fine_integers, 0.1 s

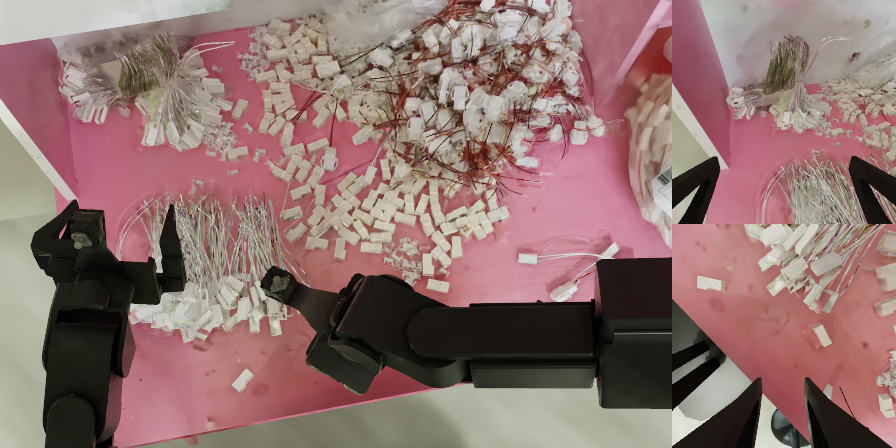R 322 -9 70, 7 19 -98, 89 -45 -2, 33. L 442 225 118, 94 -2 -34, -2 -100 0, 99. Camera 117 -10 1053, 33 1 -95, 3 -100 0
32162,-903,7036,-25591,-15739,-2452,3280,44204,22452,11832,25592,-234,18014,9886

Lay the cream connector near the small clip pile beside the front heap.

34369,-4587,7457,-25409,-16268,-2595,3272,44119,22352,11651,25588,-234,18019,9886
